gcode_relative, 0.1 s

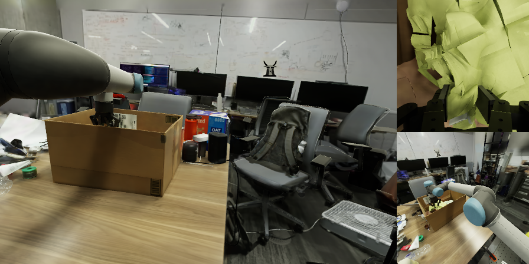R 893 75 181, 6 0 -100, -26 -97 -2, 28. Camera -26 -200 456, 95 -16 -26, -14 -99 7

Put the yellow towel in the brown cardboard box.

G91 G1 X0.0 Y0.0 Z0.0 A0.0 B0.0 C0.0 S0.0
